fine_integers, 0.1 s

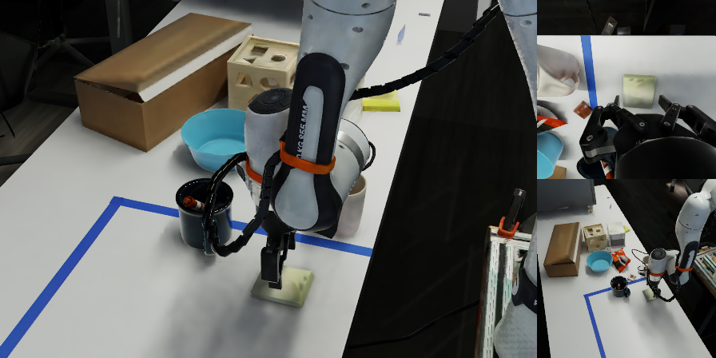R 408 -126 43, -1 -8 -100, -1 100 -8, 85. Camera 170 766 920, 23 -77 -60, -96 -28 0
40823,-12581,4271,158,-31277,1233,8520

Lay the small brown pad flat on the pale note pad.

41962,-16384,7672,2422,-31226,1072,7922
